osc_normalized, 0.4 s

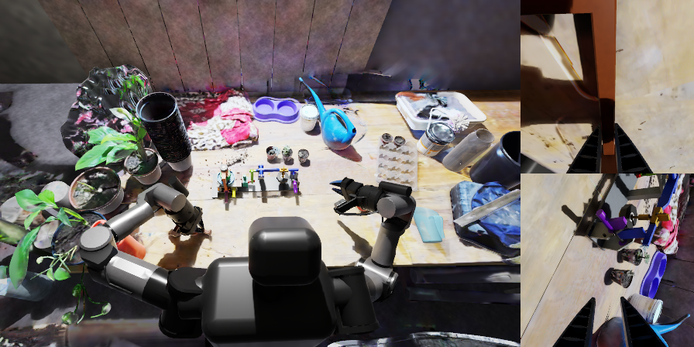R 423 -292 172, 58 51 -64, 48 43 77, 25. L 302 258 30, -11 -24 -97, 93 -38 -1, 11. Camera -89 27 1154, 51 -2 -86, -3 -100 1

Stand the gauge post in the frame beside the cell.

[0.000, 0.000, 0.000, 0.000, 0.000, 0.000, 0.48, -0.003, 0.001, 0.142, 0.000, 0.000, 0.000, 1.00]
